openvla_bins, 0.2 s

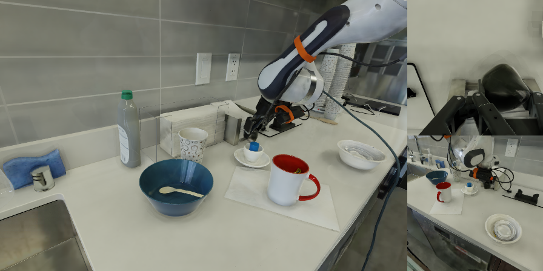R 183 -5 852, -30 71 63, -76 23 -61, 47. Camera 393, 8 -90 -43

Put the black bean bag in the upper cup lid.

132 117 120 128 128 128 21
